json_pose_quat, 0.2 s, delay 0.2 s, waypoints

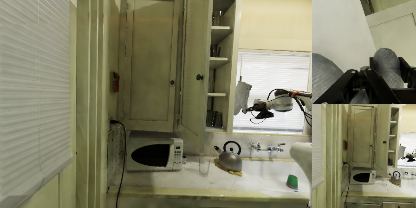R 508 -268 534, 21 95 -24, -90 28 32, 41. Camera -161 809 606, 92 -39 -5, -38 -92 5
{"arm": {"position": [0.508, -0.268, 0.534], "rotation": [0.410, -0.382, 0.687, 0.462], "gripper": 0.041}}

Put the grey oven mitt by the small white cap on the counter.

{"arm": {"position": [0.506, -0.272, 0.532], "rotation": [0.402, -0.380, 0.682, 0.478], "gripper": 0.001}}
